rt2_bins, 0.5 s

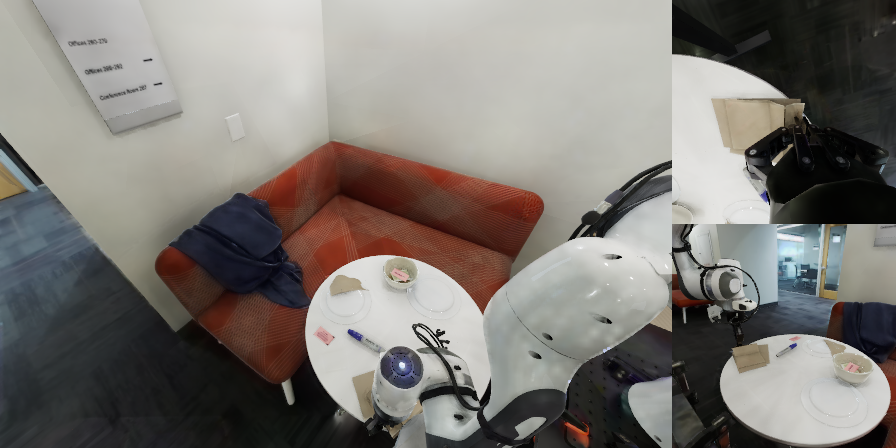R 484 298 34, -1 0 -100, 36 93 0, 9. Camera 455 499 867, 45 -60 -66, -82 -57 -4

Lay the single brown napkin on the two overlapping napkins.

0 128 128 128 128 128 128 255
